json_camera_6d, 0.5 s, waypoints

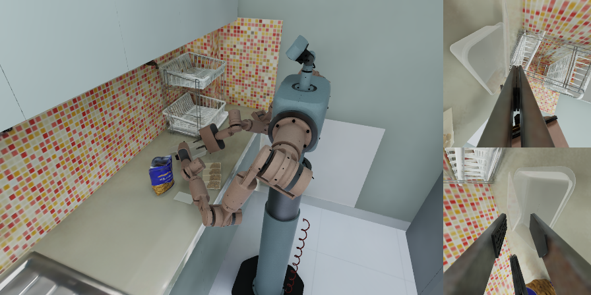R -141 -17 1549, -65 23 72, 43 90 10, 33. L -195 7 1494, -11 -36 93, -27 -89 -37, 0. Camera 951, 0 -83 -56
{"right": {"position": [-0.141, -0.017, 1.549], "rotation": [0.625, -0.375, 0.685, 0.426, 0.899, 0.104], "gripper": 0.033}, "left": {"position": [-0.195, 0.007, 1.494], "rotation": [-0.957, 0.291, 0.001, -0.271, -0.888, -0.372], "gripper": 0.000}}

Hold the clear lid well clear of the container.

{"right": {"position": [-0.140, -0.015, 1.557], "rotation": [0.622, -0.375, 0.687, 0.391, 0.909, 0.142], "gripper": 0.032}, "left": {"position": [-0.195, 0.007, 1.494], "rotation": [-0.956, 0.292, 0.001, -0.271, -0.887, -0.373], "gripper": 0.000}}
